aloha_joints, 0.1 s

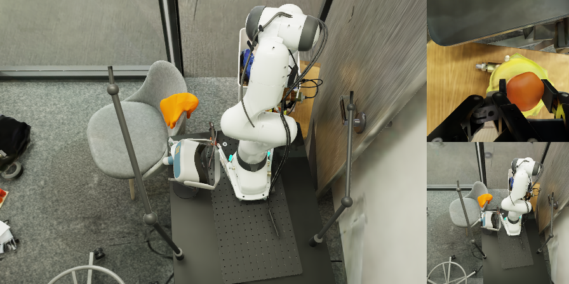R joints -14 24 -13 -150 -2 158 -12, -176 -279 97, 4 31 -95, 98 -21 -2, 44. Camera 211 587 1629, -4 -43 -90, -100 10 0
[-0.250, 0.423, -0.229, -2.622, -0.043, 2.756, -0.215, 0.50]

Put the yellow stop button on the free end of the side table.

[-0.284, 0.442, -0.210, -2.607, -0.027, 2.761, -0.253, 0.05]
